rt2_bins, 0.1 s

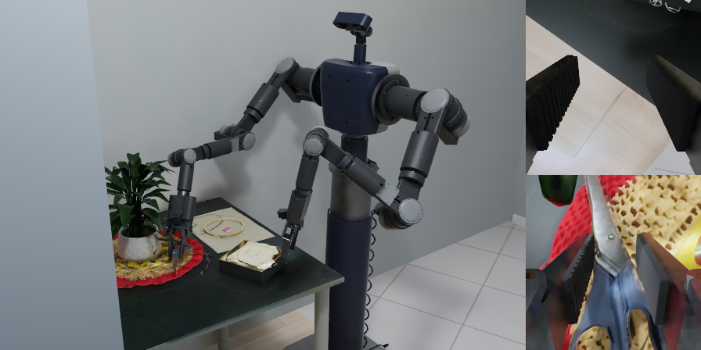R 735 -44 44, 39 40 -83, 71 -70 -1, 29. L 533 303 151, 11 -17 -98, -83 -56 1, 47. Camera 1374 1420 893, -52 -78 -34, -83 56 0

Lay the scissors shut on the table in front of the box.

0 114 134 136 126 130 138 255 128 128 128 128 128 128 91
